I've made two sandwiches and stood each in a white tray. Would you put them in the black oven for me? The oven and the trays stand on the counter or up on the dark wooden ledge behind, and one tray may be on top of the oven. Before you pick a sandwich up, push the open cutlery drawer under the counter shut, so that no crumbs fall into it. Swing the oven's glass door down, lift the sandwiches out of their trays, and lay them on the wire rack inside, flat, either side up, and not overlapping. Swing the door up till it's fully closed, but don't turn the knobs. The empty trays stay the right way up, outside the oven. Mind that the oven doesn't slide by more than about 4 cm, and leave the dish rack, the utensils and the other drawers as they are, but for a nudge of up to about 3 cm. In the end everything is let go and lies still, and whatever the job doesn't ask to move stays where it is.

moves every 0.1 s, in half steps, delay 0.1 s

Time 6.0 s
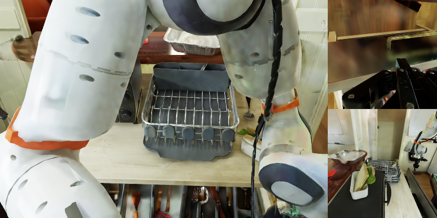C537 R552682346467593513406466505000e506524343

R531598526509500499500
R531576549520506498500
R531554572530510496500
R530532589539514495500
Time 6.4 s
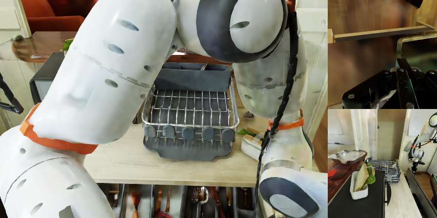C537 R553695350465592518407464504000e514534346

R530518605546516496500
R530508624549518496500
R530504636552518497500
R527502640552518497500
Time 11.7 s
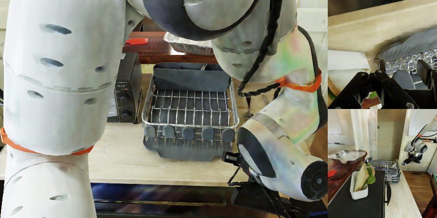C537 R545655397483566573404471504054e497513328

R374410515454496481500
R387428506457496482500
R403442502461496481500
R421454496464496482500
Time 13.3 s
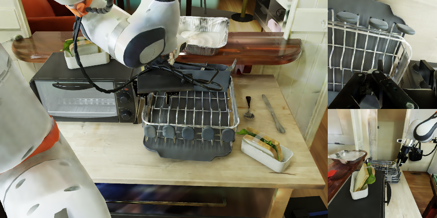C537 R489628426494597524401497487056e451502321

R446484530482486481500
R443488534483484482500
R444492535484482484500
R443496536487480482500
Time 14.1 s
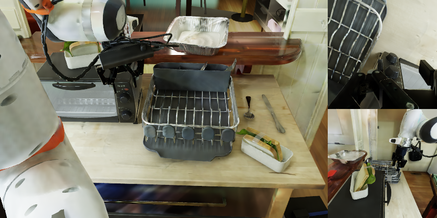C537 R464623438506599512408510463056e451503326

R441504533500474481500
R437506531506472478500
R431508529511468475500
R448510522511476479500
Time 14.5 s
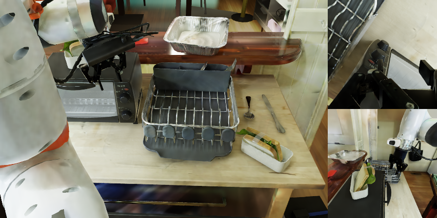C537 R453623443513598514416519449056e454503329

R444510519517474478500
R443512518522470475500
R441512514528466472500
R436518506532466472500
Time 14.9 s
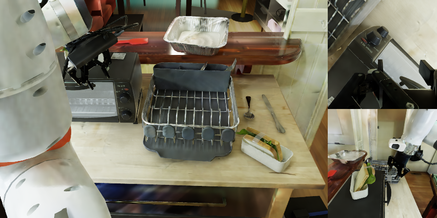C537 R444623447522595524428532439056e456504331

R440520496535466472500
R444520489536468471500
R448522482536468471500
R449520477536470471500
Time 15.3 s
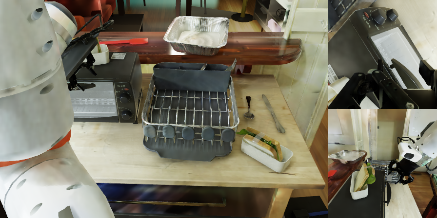C537 R435623449531585543446553435056e455504332

R453520472536470471500
R460520468538474470500
R465518465540476469500
R466518462540476469500
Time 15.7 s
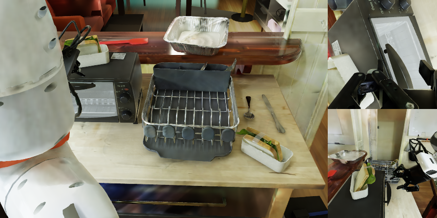C537 R428625447535570563465572440056e454504332

R469518460538478470500
R473518462533480473500
R478518467529482478500
R485520474518486487500
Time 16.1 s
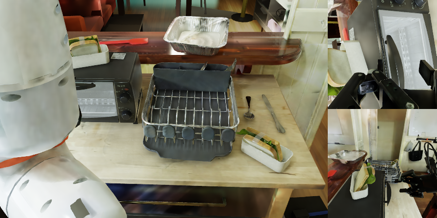C537 R423624443539550577483586452056e454505334

R488520477515488491500
R491520477515488491500
R489520474518488487500
R487522470518488487500
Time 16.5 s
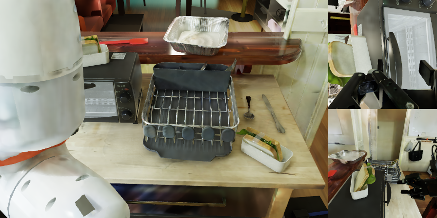C537 R422624441539541583491591460056e455506338

R485524471516488488500
R489524478510488494500
R493524484506490499500
R498520489504492500500
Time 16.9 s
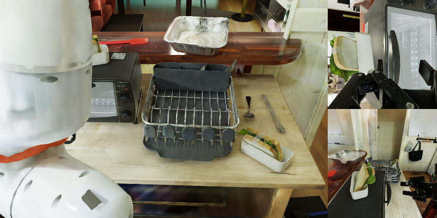C537 R420625438539533586498594465056e457508343

R499516491504492500500
R497516490503492501500
R497516490503492501500
R498514489503492501500
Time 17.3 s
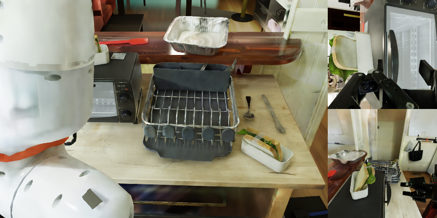C537 R420626438539532586498594466056e457508345

R499508491
R500504496
hold
R501496502
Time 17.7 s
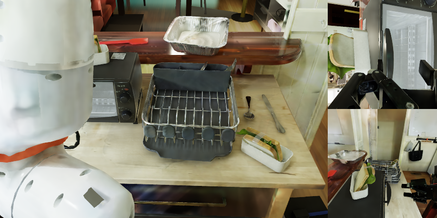C537 R420628437536532588499594467056e457509345

R501496502
R501496502
R501496502
R501496502
R501496502
R501496502
R501496502
R500504531504502500500
R496512560510502501500
R492524584513502502500
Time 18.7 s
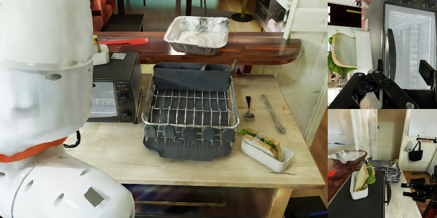C537 R420626439536529589500595469056e457509346

R489536564505502504500
R491546568
R493544574495504503500
R493532562494502501500
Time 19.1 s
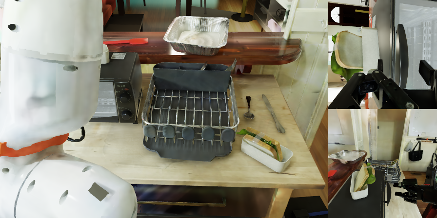C537 R420627449536524590499597475056e460514355

R493526546495502499500
R491524524493502497460
R490520511493500497460
R491518505493500497460
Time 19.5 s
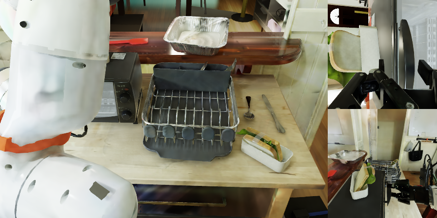C537 R420629455536524590497597475048e462518360

R493516504495500496460
R494512506495500496467
R496502509497500495477
R495504491502500496479
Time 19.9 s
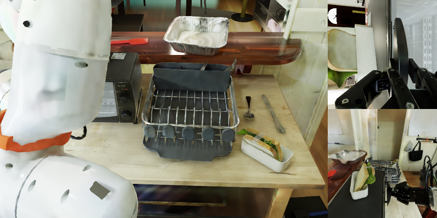C537 R420631455536525590497596474021e462519361

R494508471504500495479
R494516443511500496479
R493526418515500498490
R492534405518498499490
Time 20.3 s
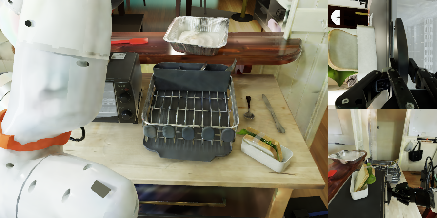C537 R420631453538522590499597477021e461520363

R493542397514496501490
R493538414508496502490
R493536430
R494532443497496502539
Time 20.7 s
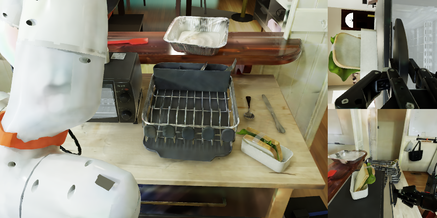C537 R420632446539512591500599487022e457523367

R494530450495496503539
R494516478481496504539
R500496516473498505530
R510478548465500504521
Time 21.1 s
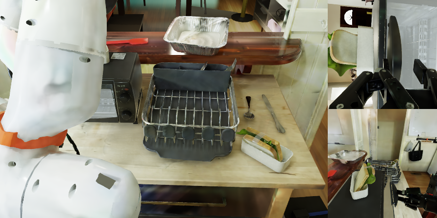C537 R418635444537515592500599484045e457523367

R516472551455502503511
R518478538448502503500
R512500509442502504500
R506518487440500505500
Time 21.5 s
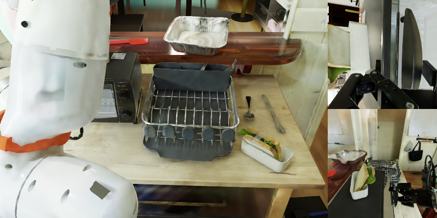C537 R419632453537534587500593464062e461517360

R502536471440500505500
R500548461440500505500
R499546447439502506500
R497542437439502506500
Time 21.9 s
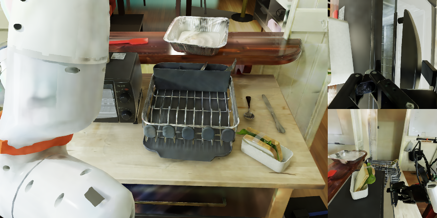C537 R419636451537557574500579439062e464514355

R495532417444500508500
R495528401451500508500
R493536379454500509500
R494534392466500509500
